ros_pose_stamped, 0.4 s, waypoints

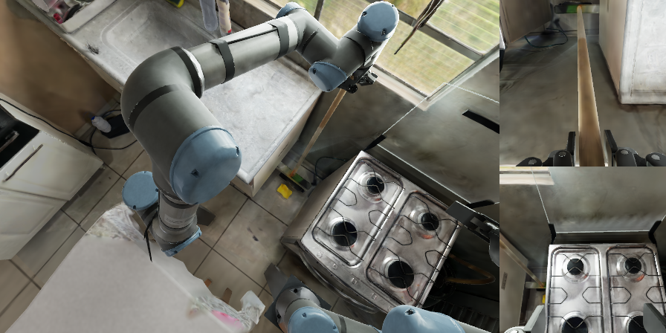R 379 -355 1340, 49 0 -87, 1 -100 1, 87. L 684 18 1133, 32 -3 -95, 1 100 -2, 30. Camera 91 -25 1821, 22 17 -96, 61 -79 0
right_pose: {position: {x: 0.3788, y: -0.3548, z: 1.3398}, orientation: {x: 0.967, y: 0.006, z: 0.253, w: 0.003}}
right_gripper: {position: 0.0873}
left_pose: {position: {x: 0.6836, y: 0.0176, z: 1.1335}, orientation: {x: 0.003, y: 0.987, z: -0.013, w: 0.161}}
left_gripper: {position: 0.0295}

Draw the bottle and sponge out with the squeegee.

left_pose: {position: {x: 0.7015, y: 0.0249, z: 1.1157}, orientation: {x: 0.003, y: 0.983, z: -0.013, w: 0.183}}
left_gripper: {position: 0.0008}
